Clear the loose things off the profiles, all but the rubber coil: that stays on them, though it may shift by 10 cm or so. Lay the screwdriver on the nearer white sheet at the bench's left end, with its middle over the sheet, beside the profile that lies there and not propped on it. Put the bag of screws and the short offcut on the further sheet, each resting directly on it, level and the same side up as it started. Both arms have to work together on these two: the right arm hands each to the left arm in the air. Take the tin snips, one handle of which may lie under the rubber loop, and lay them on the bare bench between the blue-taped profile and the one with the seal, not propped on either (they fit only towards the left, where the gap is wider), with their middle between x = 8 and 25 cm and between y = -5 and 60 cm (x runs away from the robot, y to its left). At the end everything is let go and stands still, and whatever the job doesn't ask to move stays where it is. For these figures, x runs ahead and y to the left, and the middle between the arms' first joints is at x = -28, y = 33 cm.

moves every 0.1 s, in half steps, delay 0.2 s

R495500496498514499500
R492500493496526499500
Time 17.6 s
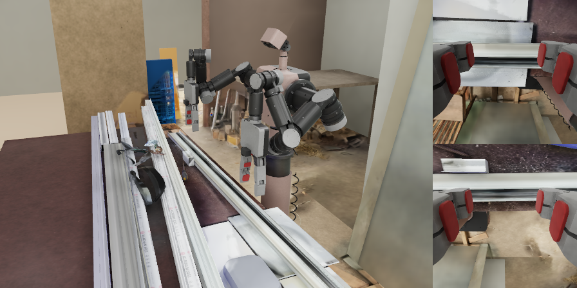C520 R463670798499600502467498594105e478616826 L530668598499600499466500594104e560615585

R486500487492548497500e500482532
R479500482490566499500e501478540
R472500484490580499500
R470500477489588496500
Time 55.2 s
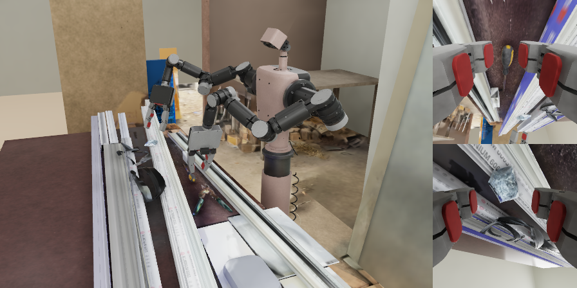C520 R404677816477588458587500451094e484609849 L474690691483592536405494471048e542621630

L486528535511498506500
L482546553516498503508
L473556565519496507500
L479552556515496505500
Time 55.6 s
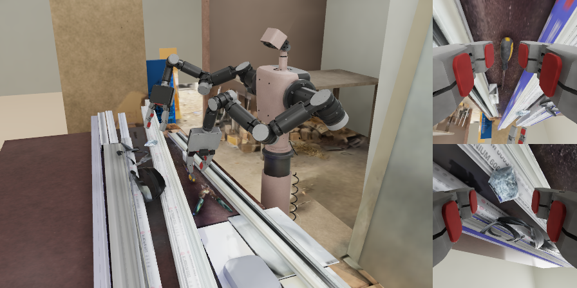C520 R404677816477588458587500451094e484609849 L470695698479588543405493469041e544626631

L484546545512498502500
L487536531508498503500
L493530521
L493528519e496490507
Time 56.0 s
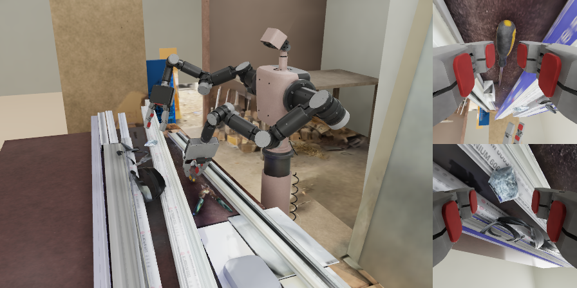C520 R404677816477588458587500451094e484609849 L466703707476583550406492466043e546632633

L494526517e492486506
L497514508498500499486
L499504502500500500483
hold
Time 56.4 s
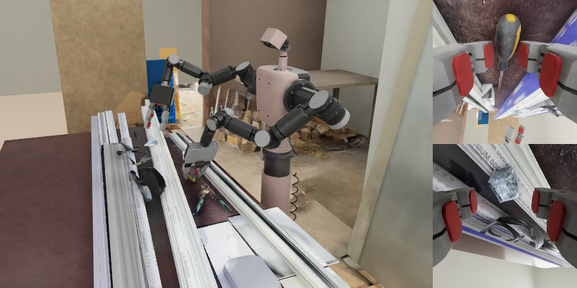C520 R404677816477588458587500451094e484609849 L464709711475583550406493466029e546632635

hold
hold
hold
L500500500501500498506
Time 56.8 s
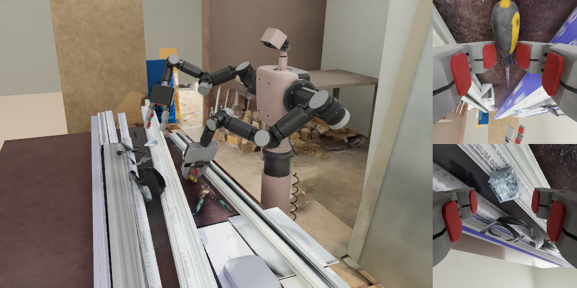C520 R404677816477588458587500451094e484609849 L464708712475583550406492466026e546631635

hold
hold
L500500500500500500505
hold
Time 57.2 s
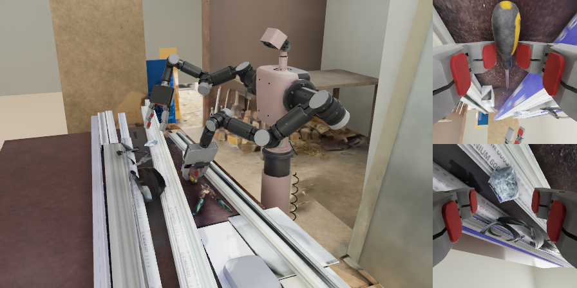C520 R404677816477588458587500451094e484609849 L464709711476583550406493466027e546631635

hold
hold
hold
hold
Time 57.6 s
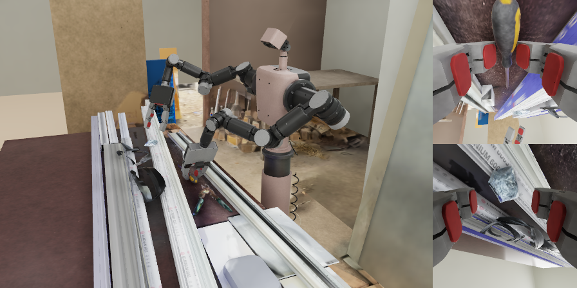C520 R404677816477588458587500451094e484609849 L464709711476583550406493466026e546631635

hold
hold
hold
hold
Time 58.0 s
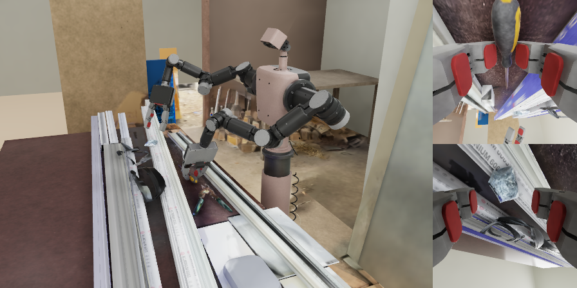C520 R404677816477588458587500451094e484609849 L464709711476583550406493466026e546631635

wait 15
L501490498
L499480497498502499500
L498464499
L498450499
L497450501
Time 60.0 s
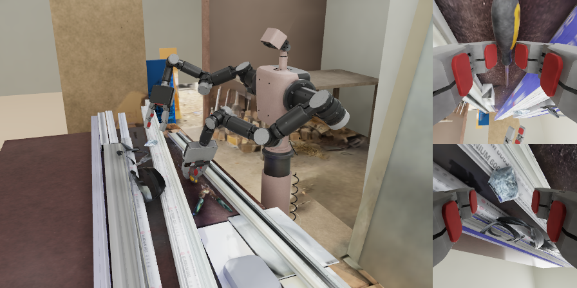C520 R404677816477588458587500451094e484609849 L465706710477584549406493467026e545629635

L497456501
L500476500
L500492500
hold
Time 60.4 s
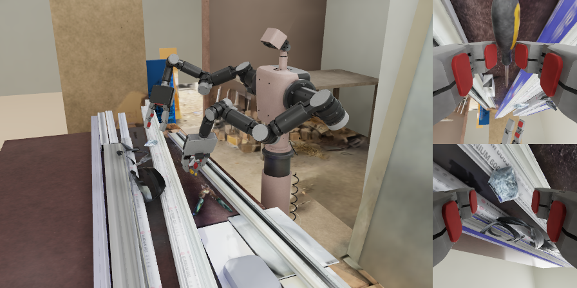C520 R404677816477588458587500451094e484609849 L464697711476583550406493467026e544626634

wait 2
L503514491
L508526482500502500500
L513536475500506500500
L514540471500506500500
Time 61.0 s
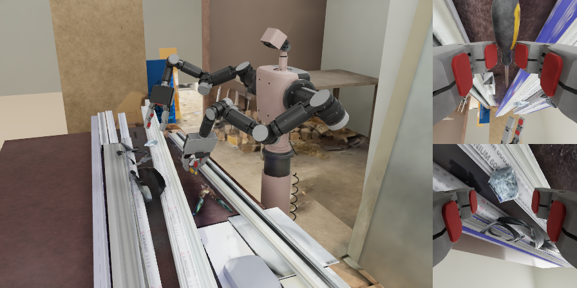C520 R404677816477588458587500451094e484609849 L465699709477583550406493467026e544627633

L512534477
L510528484500502500500
L506524489
L503522491e503504486
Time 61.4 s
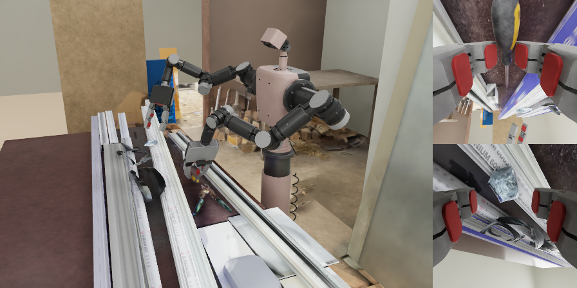C520 R404677816477588458587500451094e484609849 L467706705478583551405493471026e546632629

L501512496500500500512e499498489
L501504498500500500512
L500500500500500500515
L500500500500500500513
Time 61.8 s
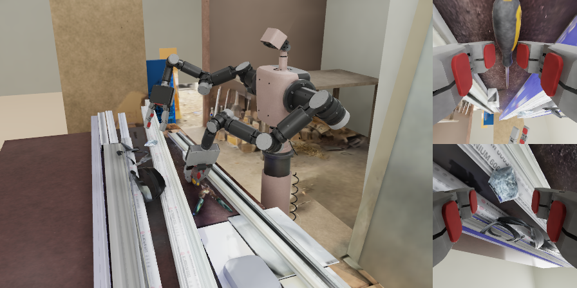C520 R404677816477588458587500451094e484609849 L468709704478583551405493471038e547633628

L504502489495498496500
L507504479490498492500
L506502477488498492500
L507502475488496492500
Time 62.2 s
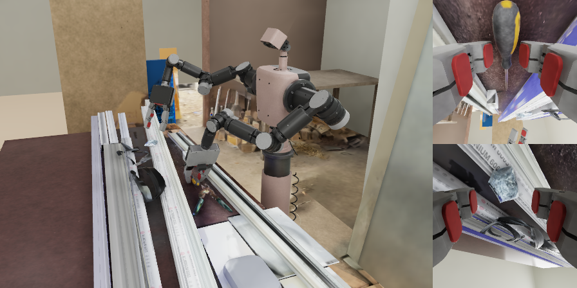C520 R404677816477588458587500451094e484609849 L468709702480585548405495470049e546631628

L508502477488496492500
L508502477487496494500
L503500486492498497500
hold
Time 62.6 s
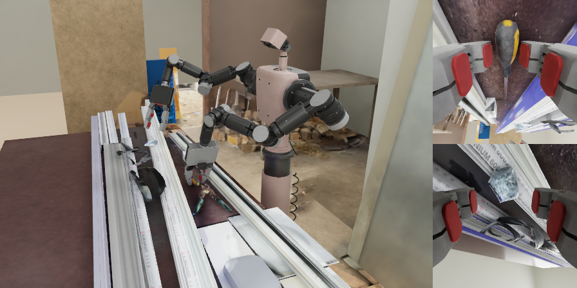C520 R404677816477588458587500451094e484609849 L471710697484590540406498467049e544626631

hold
hold
hold
hold
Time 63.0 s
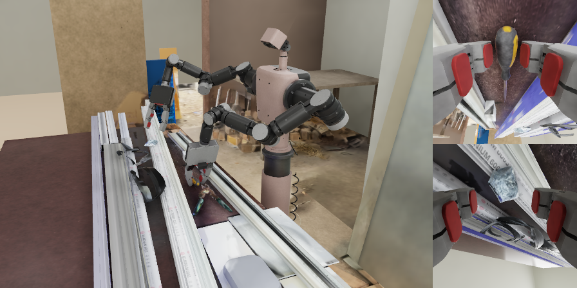C520 R404677816477588458587500451094e484609849 L470710696484591539406497467049e543624632

hold
L498500506
L497502514501502498500
L499502508501502498479
L500500500500500500479
L500500500500500500505
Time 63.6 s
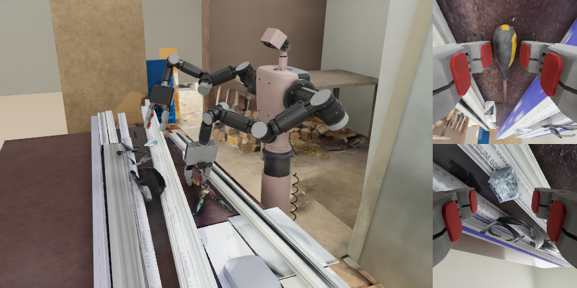C520 R404677816477588458587500451094e484609849 L470710697485591539405498468028e542623633

L494500498
L498502499500500500506
L499504497
hold
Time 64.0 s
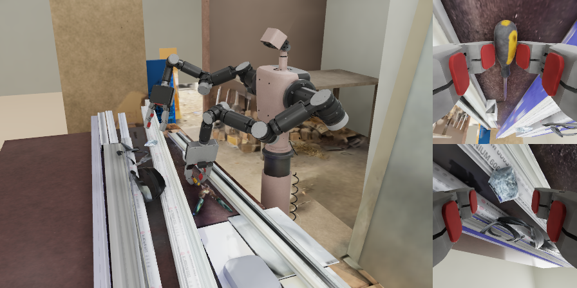C520 R404677816477588458587500451094e484609849 L470710697485591539405498468025e542623633

hold
L500490500
L499480502
L500464500
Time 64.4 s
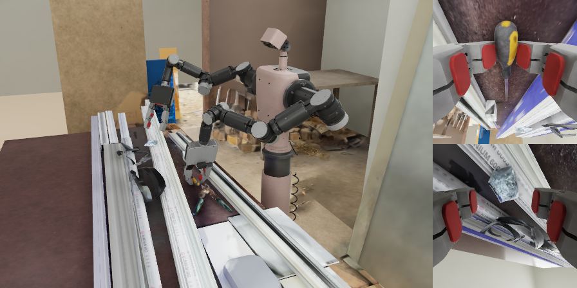C520 R404677816477588458587500451094e484609849 L470709697485591539405498469027e542622633

L501450498
L499450497
L499456496
L499476497
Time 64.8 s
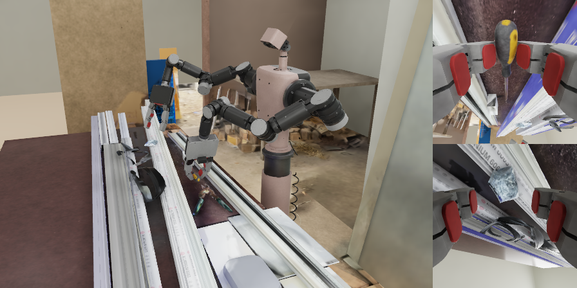C520 R404677816477588458587500451094e484609849 L471701697485591539405498469027e541619632

L498494499
hold
hold
hold
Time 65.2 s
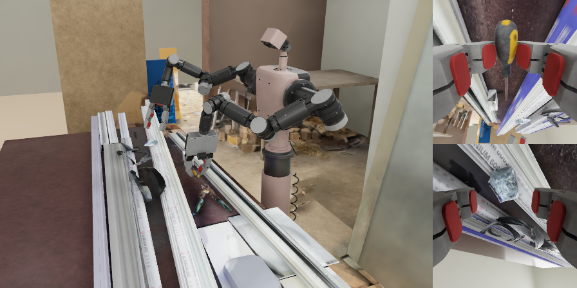C520 R404677816477588458587500451094e484609849 L471698696485591539405498469027e541617632

L501484496
L503466492
L511456468
L521454446500498500500
L534474414
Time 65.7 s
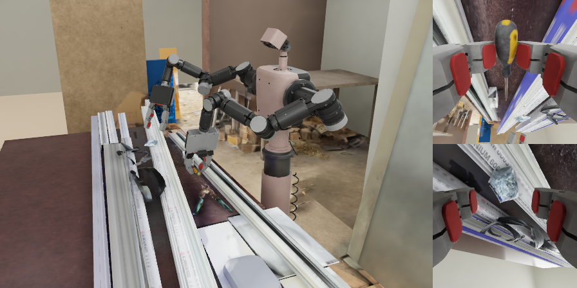C520 R404677816477588458587500451094e484609849 L472692694485591539405498469027e541618628

L545492395
L550502384
L548502385e540552438
L549502383e543548449
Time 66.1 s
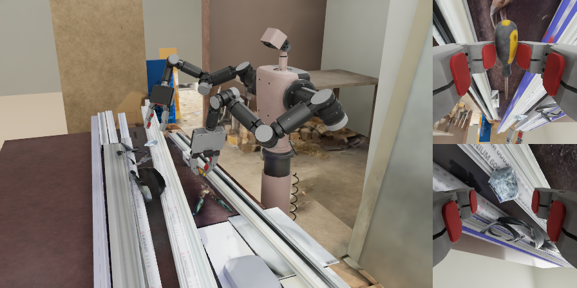C520 R404677816477588458587500451094e484609849 L481688673484591539405497468027e546624614

L549500388
L550500386
L550500384
L549500383
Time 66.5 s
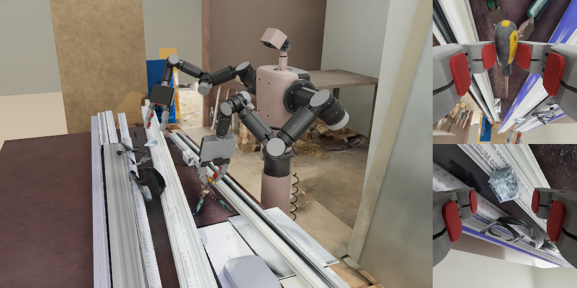C520 R404677816477588458587500451094e484609849 L490688652485591539405497468027e554630602

L549502383e549508449
L550500384500496500500e550504454
L550500384
L549500383
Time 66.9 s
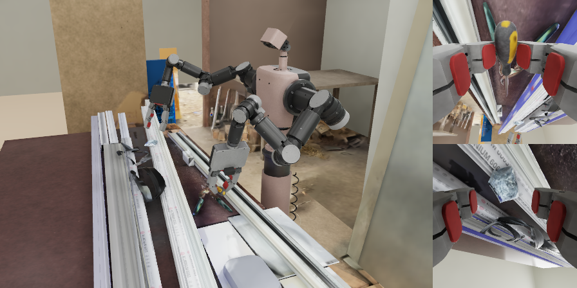C520 R404677816477588458587500451094e484609849 L502688625485591539405498468027e566632588

L550500384
L550500384
L550500384
L550498384
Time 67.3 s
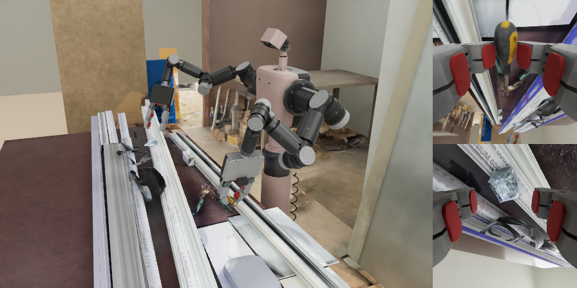C520 R404677816477588458587500451094e484609849 L513688601484591539405497468027e576628579

L550498384
L548506392
L548514398
L541540425
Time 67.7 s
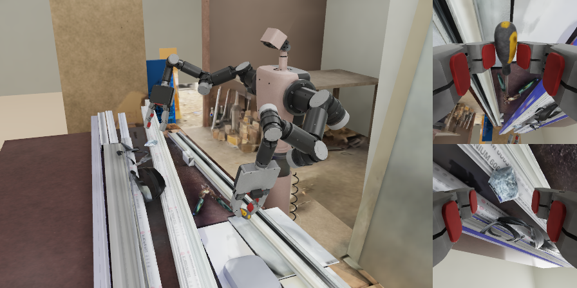C520 R404677816477588458587500451094e484609849 L523689578484591539405497468027e583621572

L532562450
L524564472
L519554483
L511544493
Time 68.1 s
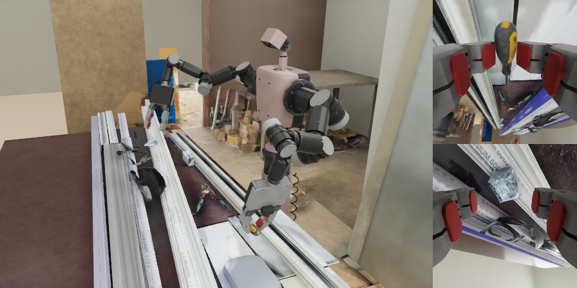C520 R404677816477588458587500451094e484609849 L530699565484591539406497467027e587618569

L505536498
L502518501500498500510
L502504501500498500510
L500500500500500500512
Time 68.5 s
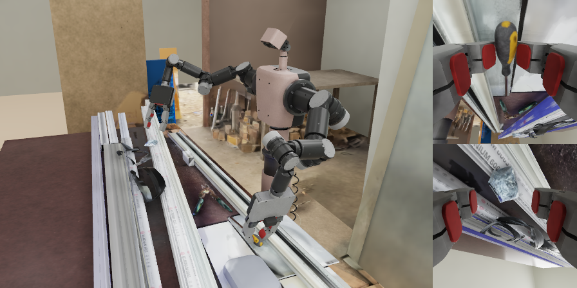C520 R404677816477588458587500451094e484609849 L531706564483591539406497466033e588620570

L501498498501500498513
hold
hold
L496478505
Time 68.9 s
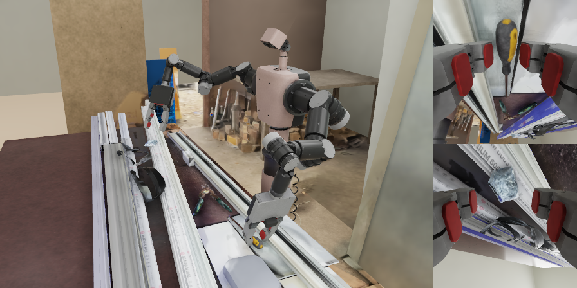C520 R404677816477588458587500451094e484609849 L531706564484591539406498466042e587620570

L490458509
L483432511
L481414517
L483428513
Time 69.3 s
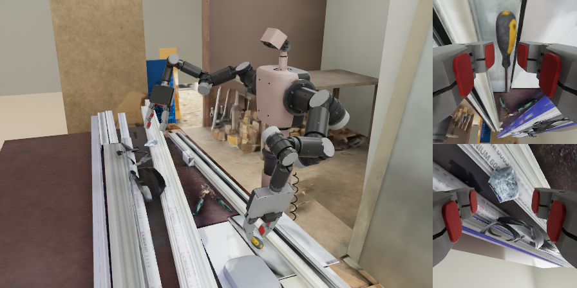C520 R404677816477588458587500451094e484609849 L530700566484591539406498466043e587618569

L487448508
L494474504
L497492501
hold
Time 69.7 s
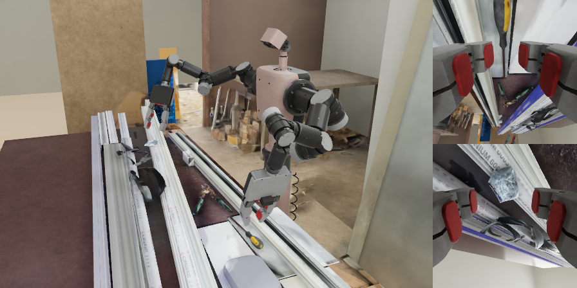C520 R404677816477588458587500451094e484609849 L527686568484591539406497466044e585613569

L500500500500500500505
hold
hold
hold
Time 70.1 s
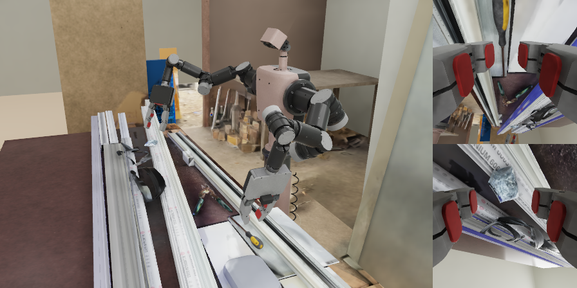C520 R404677816477588458587500451094e484609849 L527686568484591539406497466044e585613569

hold
hold
hold
hold
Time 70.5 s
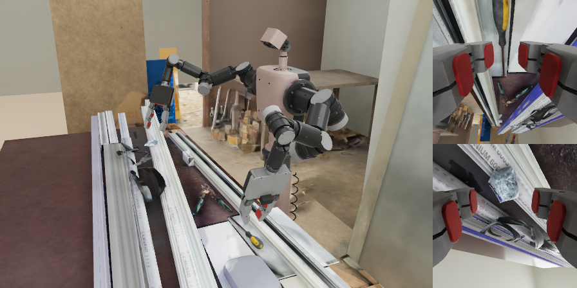C520 R404677816477588458587500451094e484609849 L527686568484591539406497466046e585613569

hold
hold
hold
hold
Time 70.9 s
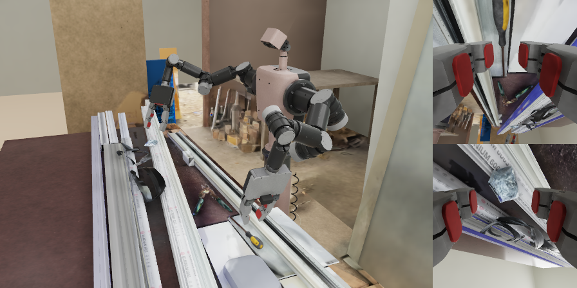C520 R404677816477588458587500451094e484609849 L527686568484591539406497466042e585613569

hold
hold
hold
hold
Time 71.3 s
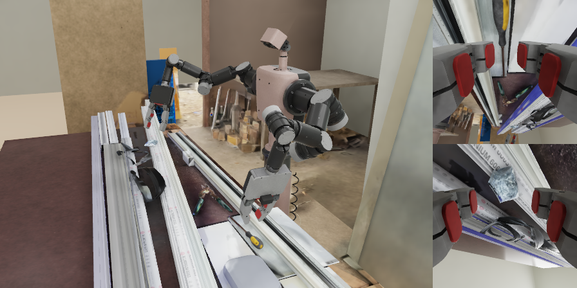C520 R404677816477588458587500451094e484609849 L527686568484591539406497466046e585613569

hold
hold
hold
hold
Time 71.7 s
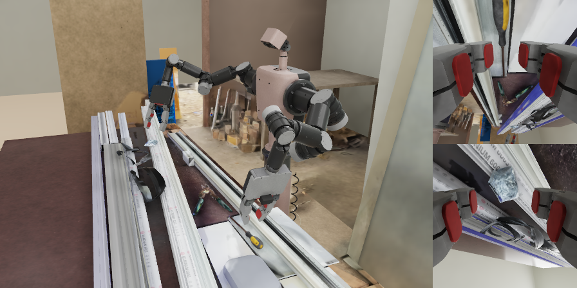C520 R404677816477588458587500451094e484609849 L527686568484591539406497466043e585613569

hold
hold
hold
hold
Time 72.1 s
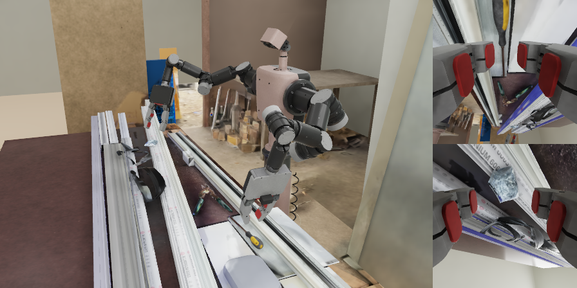C520 R404677816477588458587500451094e484609849 L527686568484591539406497466046e585613569

hold
hold
hold
hold
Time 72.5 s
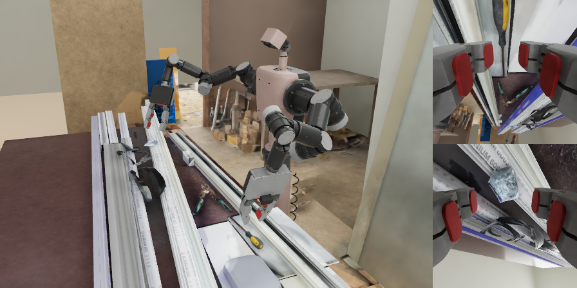C520 R404677816477588458587500451094e484609849 L527686568484591539406497466045e585613569

hold
hold
hold
hold
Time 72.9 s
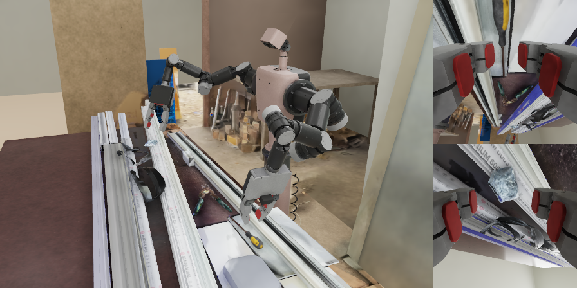C520 R404677816477588458587500451094e484609849 L527686568484591539406497466044e585613569

hold
hold
hold
hold
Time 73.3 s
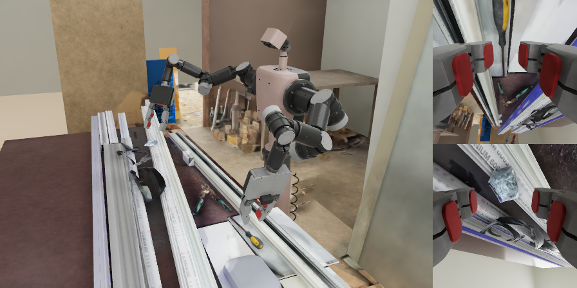C520 R404677816477588458587500451094e484609849 L527686568484591539406497466045e585613569

hold
hold
hold
hold
